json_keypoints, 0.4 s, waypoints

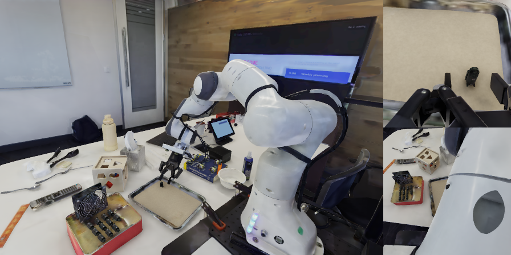R 547 -30 38, -20 74 -64, 96 28 1, 54. Camera -131 487 664, 65 -68 -35, -70 -71 6
{"arm": {"points": [571.9, -118.6, 114.8, 512.0, -40.1, 37.3, 582.8, -19.7, 38.3]}}

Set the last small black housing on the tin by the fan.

{"arm": {"points": [578.3, -113.4, 98.6, 517.8, -31.6, 24.9, 589.5, -12.1, 25.2]}}
